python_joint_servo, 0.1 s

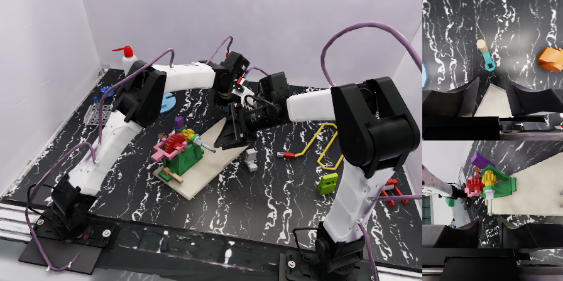R joints 28 94 55 -9 -49 12, 260 -17 123, 3 87 -49, 61 -40 -68, 39. L joints -34 145 124 -31 -23 -22, 529 4 44, 71 -1 -71, -6 -100 -4, 63. Camera -351 -97 716, 71 13 -69, 18 -98 0
right.servo_j([0.497, 1.646, 0.963, -0.151, -0.858, 0.208])
right.gripper.move(0.039)
left.servo_j([-0.594, 2.528, 2.172, -0.543, -0.404, -0.377])
left.gripper.move(0.063)

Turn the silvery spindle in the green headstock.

right.servo_j([0.495, 1.647, 0.948, -0.146, -0.866, 0.200])
left.servo_j([-0.593, 2.529, 2.171, -0.532, -0.406, -0.378])
